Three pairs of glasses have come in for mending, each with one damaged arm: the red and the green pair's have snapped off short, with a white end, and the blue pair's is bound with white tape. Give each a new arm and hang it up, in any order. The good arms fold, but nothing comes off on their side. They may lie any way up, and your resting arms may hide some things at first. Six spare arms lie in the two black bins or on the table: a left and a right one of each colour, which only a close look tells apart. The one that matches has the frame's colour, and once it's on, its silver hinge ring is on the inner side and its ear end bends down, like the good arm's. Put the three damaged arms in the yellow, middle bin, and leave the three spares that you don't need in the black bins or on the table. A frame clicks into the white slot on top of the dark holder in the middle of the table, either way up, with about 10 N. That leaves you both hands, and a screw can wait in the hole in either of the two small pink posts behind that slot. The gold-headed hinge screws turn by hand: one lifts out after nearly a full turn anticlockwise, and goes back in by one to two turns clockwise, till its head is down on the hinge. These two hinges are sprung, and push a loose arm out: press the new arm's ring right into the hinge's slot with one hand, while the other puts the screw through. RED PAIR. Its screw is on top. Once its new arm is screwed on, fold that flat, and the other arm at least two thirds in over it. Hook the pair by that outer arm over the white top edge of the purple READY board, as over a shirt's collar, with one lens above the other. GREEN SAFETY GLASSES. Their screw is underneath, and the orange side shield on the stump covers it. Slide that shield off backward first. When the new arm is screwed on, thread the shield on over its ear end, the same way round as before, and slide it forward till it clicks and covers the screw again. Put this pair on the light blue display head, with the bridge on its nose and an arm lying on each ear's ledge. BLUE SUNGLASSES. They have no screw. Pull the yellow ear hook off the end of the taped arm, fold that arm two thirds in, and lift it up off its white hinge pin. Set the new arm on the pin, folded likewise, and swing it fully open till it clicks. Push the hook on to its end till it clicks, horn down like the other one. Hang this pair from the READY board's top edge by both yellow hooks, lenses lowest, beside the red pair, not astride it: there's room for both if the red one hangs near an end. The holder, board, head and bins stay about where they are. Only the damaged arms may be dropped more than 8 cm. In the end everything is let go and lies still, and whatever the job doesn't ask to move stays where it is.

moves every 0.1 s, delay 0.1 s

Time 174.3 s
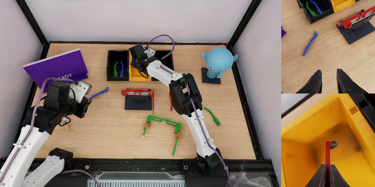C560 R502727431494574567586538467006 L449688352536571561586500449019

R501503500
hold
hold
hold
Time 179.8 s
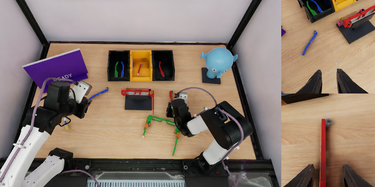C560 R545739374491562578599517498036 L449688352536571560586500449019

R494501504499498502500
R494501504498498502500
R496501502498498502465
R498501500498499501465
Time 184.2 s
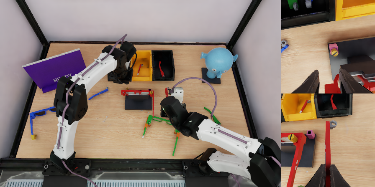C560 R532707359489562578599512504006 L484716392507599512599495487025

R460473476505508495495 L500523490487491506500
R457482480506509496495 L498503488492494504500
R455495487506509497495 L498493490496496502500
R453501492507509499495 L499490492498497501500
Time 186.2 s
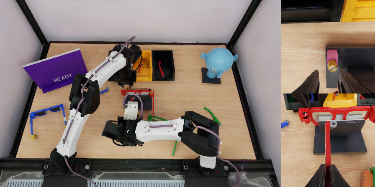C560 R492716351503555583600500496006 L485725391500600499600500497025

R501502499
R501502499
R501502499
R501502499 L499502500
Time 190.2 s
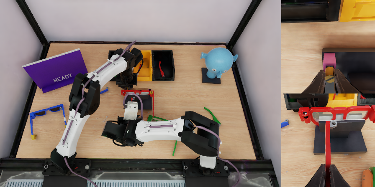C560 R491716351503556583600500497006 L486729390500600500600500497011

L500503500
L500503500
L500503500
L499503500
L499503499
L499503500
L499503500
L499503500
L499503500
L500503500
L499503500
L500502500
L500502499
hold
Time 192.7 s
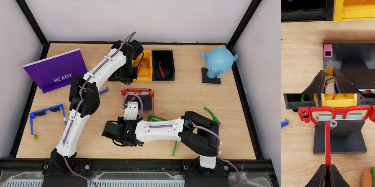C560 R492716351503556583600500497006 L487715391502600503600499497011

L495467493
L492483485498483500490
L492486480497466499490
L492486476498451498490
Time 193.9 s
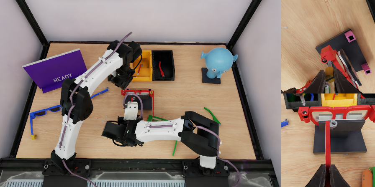C560 R492716351503556583600500497006 L483707378497600498549503587011

R464500496498498500496 L499493493502479497490
R457499501 L501490497503489497490
R459493505499498503496 L500489496502494497490
R477490505499499504496 L500489496502496498490
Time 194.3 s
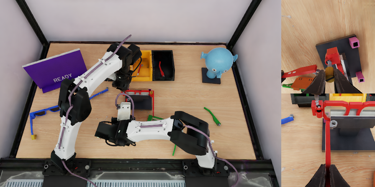C560 R484719351503557582600497498006 L482709377497600498530503595011

R488490504500500503496 L500489495501497498490
R492491501 L500490495501498498490
R492491501 L500493495
R492491501500500503496 L500497496
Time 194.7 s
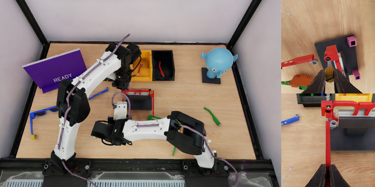C560 R481719352503558582600497499006 L482706377499600501527500596011

R492490502500500503496 L500501498
R492491501500500503496 L500503498
R495495501 L501503499
L501503499
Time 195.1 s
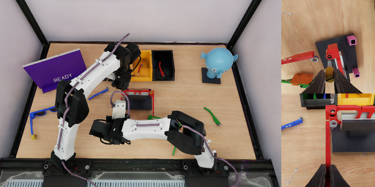C560 R479717352501557582600499499006 L482705376500600501527499596011

L501502500
L501502500
L500502501
L500502501
L500502501
L500502501
L500502501
L500502501
L500502501
L500502501
L500502501
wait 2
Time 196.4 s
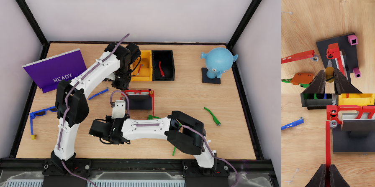C560 R479717352501558582600499499006 L482706376500600500527500596011

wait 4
R501500501 L500500501
R501500503 L500501501
R501500505 L501503502
R501500506499500501496 L501504502
R500500508 L500504502
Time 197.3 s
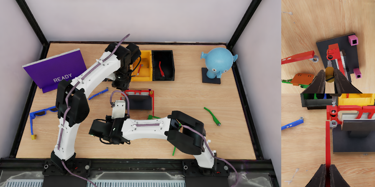C560 R479717352502558582600499499006 L482706376500600500527500596011

R500500508498501501496 L500503501
R499499506 L500503501
R498499504 L499503500
R498498504 L499503501
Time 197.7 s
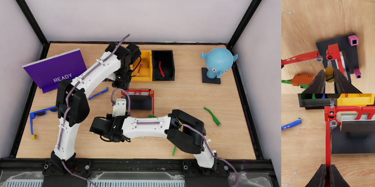C560 R480717354502559581600499498006 L483707376500600500527500596011

R499498505 L499502500
R499498506 L499502499
R499498507 L499502499
R498497505 L499502499
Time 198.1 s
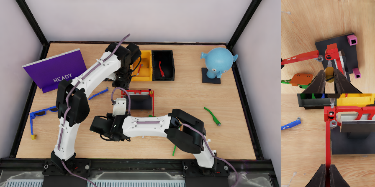C560 R480717354503560580600499497006 L483707376500600500527500596011

R497497503 L499502499
R496497503 L499502499
R496497502
R496497502
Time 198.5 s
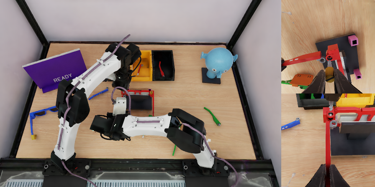C560 R480717355503560580600499498006 L483707376500600500527500596011

R497498502
R498499502
hold
hold
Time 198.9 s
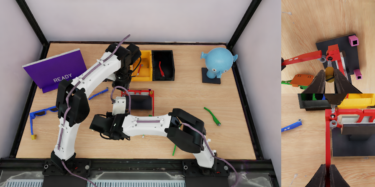C560 R479717355502559580600500498006 L483707376500600500527501596011

hold
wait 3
R501500501 L500500501499500500490
hold
R501500502
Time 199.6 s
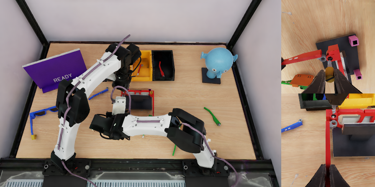C560 R479717355502560580600500498006 L483708376499600499527501596011

R501500503 L502497501
R501500503 L502495501
R501500503 L502494502
R501500503 L502494502
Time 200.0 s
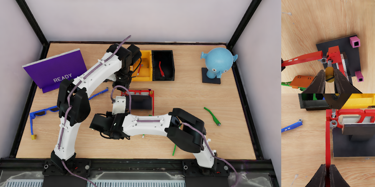C560 R479717356502560580600500498006 L483709376499600498528502596011

L501495501
hold
L499500498
L499500498
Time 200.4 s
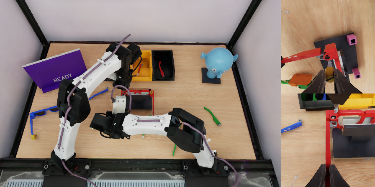C560 R479717356502560580600500498006 L483707377500600500528500596011

hold
hold
hold
hold
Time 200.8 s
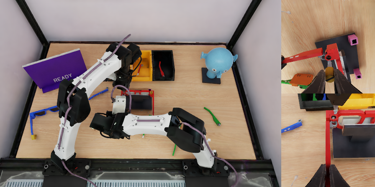C560 R479717356502560580600500498006 L483707376500600499528501596011

R501500502 L499501500500499499490
R501500505 L499502499
R501500507 L498503499501499499490
R501500509 L497504499
R501500508 L497503499
R500500507 L498499500503498499490
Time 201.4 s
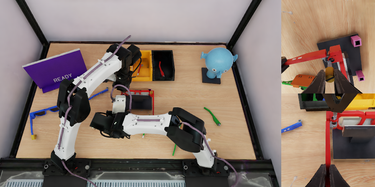C560 R479717357502560580600499499006 L483709376499600498528502596011

R500500506 L498497500503498499490
R500500505 L498497499
R500500505 L498496499
R501499505 L498496499
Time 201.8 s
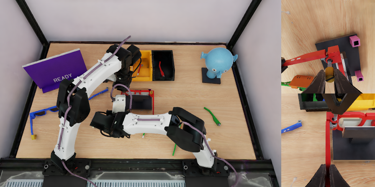C560 R479717358502560580600499499006 L483709376500600499528501596011

R500500505 L498496500
R500500504 L499497500
R501500504 L499498501
R501500503
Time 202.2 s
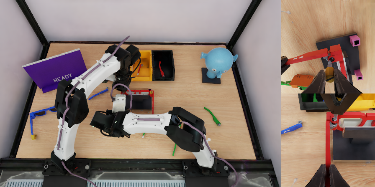C560 R479717358501560580600500499006 L483709376501600500527500596011

R501500502
hold
hold
hold
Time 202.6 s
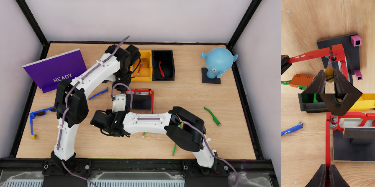C560 R479717359501560580600500499005 L482708376501600500526500596011

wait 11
R502499502 L500500502499501500490
R502499504 L500500504
R502500504 L500499506498502500490
R501500503 L501499508
R501500502 L501500507498502500490
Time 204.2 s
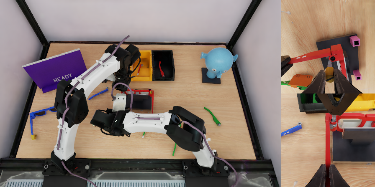C560 R479717359501560580600500498005 L482707376501600501526499597011

R501500502 L500506504496502501490
R501499502 L500509501496502501490
R501499502 L500508502496502501490
R501499502 L500507502497502500490
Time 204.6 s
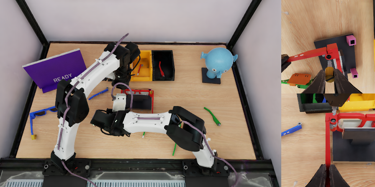C560 R479717359501560580600500498005 L482706377501600501526498596011

R501500502 L500507501497502500490
R501499502 L501507501497501500490
L502504500
L503502499
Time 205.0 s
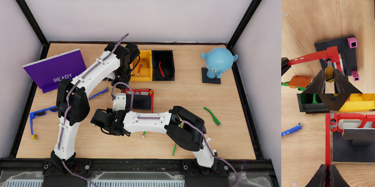C560 R479717360501560580600500498005 L482708378500600500527500596011

L502499499
L501498499
hold
hold
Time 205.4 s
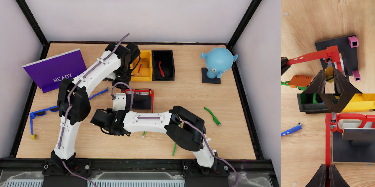C560 R479717360501560580600500498005 L482708378501600498528502596011

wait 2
L500501500
L500503500
L500505501
L500506501
L499509501
L499512500
L498513499
L499513499
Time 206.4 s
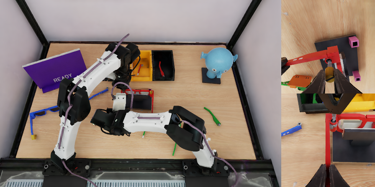C560 R479717360501560580600500498005 L482709378501600498528502596011

L499512499
L499513500
L499511500
L499508500
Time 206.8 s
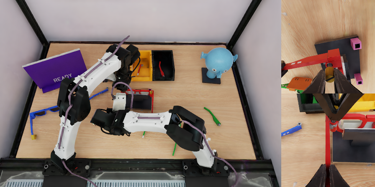C560 R479717360501560580600500498005 L482712378501600497528503596011

L499505500
L499505500
L499504500
L499505500
L499504500
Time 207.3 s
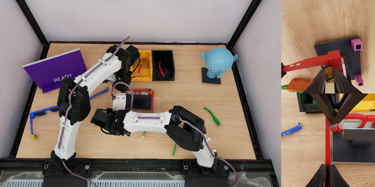C560 R479717360501560580600500498005 L482713378501600497528503596011

L499503500
L499503500
L499503500
L499503500
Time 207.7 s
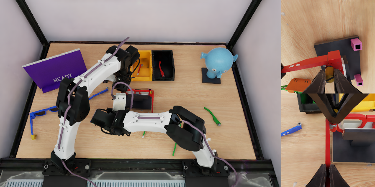C560 R479717360501560580600500498005 L482713378501600498528501596011

R500500498 L498502499500522502490
R500500498 L498501498501544502490
R500500498 L498501499501563502490
R500500498 L498501499502574502490
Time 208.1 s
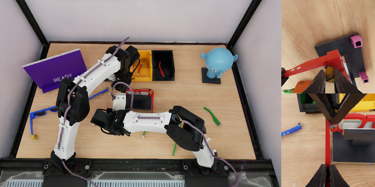C560 R479717360501560580600500498005 L482713378501600498546501589011

R500500498 L498501499502580503490
R500500498 L499501499502583502490
L499501499501584503490
L499501500501585502490
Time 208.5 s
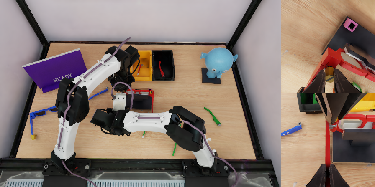C560 R479717360501560580600500498005 L482713377501600498596499529011

L499501500501585502490
L500501500501586502490
L500501499501586502490
L500501499501586502490
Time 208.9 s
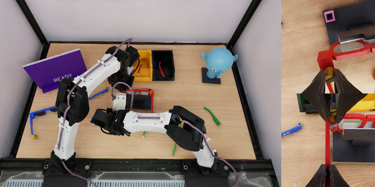C560 R479717360501560580600500498005 L482713377501600499593499463011

L501501499501585502490
L501501499501585501490
L501501499501585501490
L501500499501586501490
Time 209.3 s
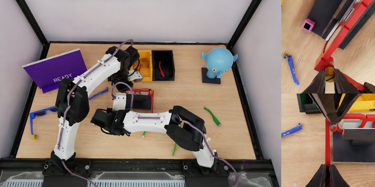C560 R479717360501560580600501498005 L482713377500600499541499409011

L501500498500586501490
L502500498500586501490
L502500498500564501514
L501500498500541501514
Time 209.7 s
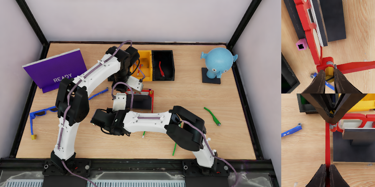C560 R479717360501560580600501498005 L482713377500600499466500406011

L501500497499522501513
L501500497499512501500
L501499498499507500500
L501499498499504500500
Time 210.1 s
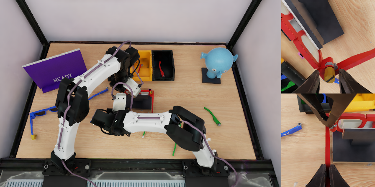C560 R479717360501560580600501498005 L482714377500600499444500417024

L501499498
L501498498499478500500
L501497499499455500500
L501497500499435500500
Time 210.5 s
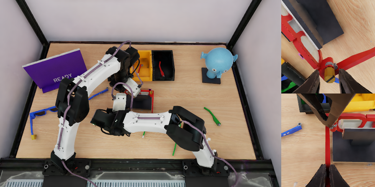C560 R479717360501559580600501498005 L482714377500600499446500416024

L501497500499423499500
L501497501500417499500
L501497502500414499500
L501497501500413499500
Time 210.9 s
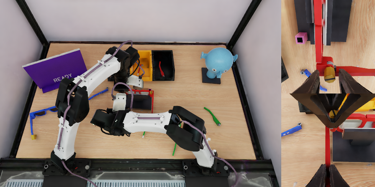C560 R479717360501559580600500498005 L482714377500600499507499400024

L501497502500412499500
L502497501500412499500
L502497501500411499500
L501497502500411499500
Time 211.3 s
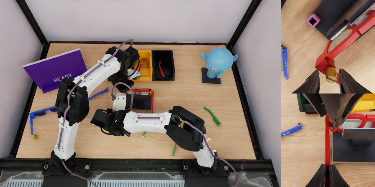C560 R479717360501559580600500498005 L482714377500600499573499432024

L501497502500410499500
L501497502500409499500
L501497502500409499500
L501497502500408499500
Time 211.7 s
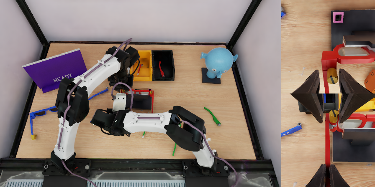C560 R479717360501559580600500498005 L482714377500600499600500501024

L501497502500408499500
L502497502500407499500
L502497502500407499500
L502497502500429499500
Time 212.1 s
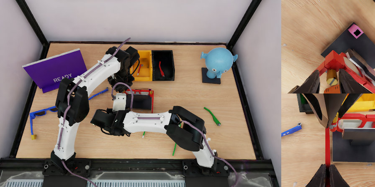C560 R479717360501559580600500498005 L481714377500600499572501570024

L502497502500450499500
L502497502501470499500
L502497502501483500500
L502497502501489500500
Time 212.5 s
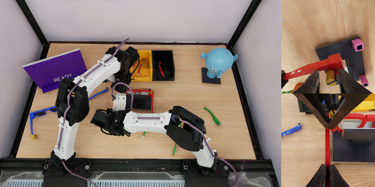C560 R479717360501559580600500498005 L481714377500600499535501594024

L501497502501492500500
L501497502501494500500
L501497502501496500500
L501497502
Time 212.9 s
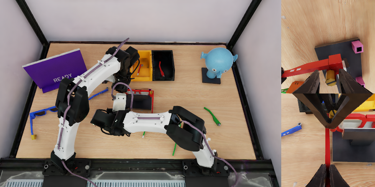C560 R479717360501559580600500498005 L481714377500600499528501596024

L500498502
hold
hold
L499502499
